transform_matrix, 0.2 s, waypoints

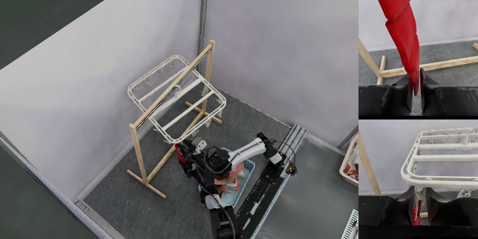R 389 79 415, 97 -13 22, -15 -99 8, 21. L 387 68 203, 98 -17 7, -17 -99 0, 11. Camera 0 612 1563, 33 -45 -83, -80 -59 0
right matrix: -0.204 -0.149 0.968 0.389 0.111 -0.985 -0.129 0.079 0.973 0.081 0.217 0.415; gripper: 0.021
left matrix: -0.069 -0.168 0.983 0.387 0.007 -0.986 -0.168 0.068 0.998 -0.005 0.069 0.203; gripper: 0.011

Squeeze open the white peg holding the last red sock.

right matrix: -0.203 -0.150 0.968 0.388 0.111 -0.985 -0.130 0.079 0.973 0.081 0.216 0.415; gripper: 0.000
left matrix: -0.069 -0.168 0.983 0.387 0.007 -0.986 -0.168 0.068 0.998 -0.004 0.070 0.203; gripper: 0.000
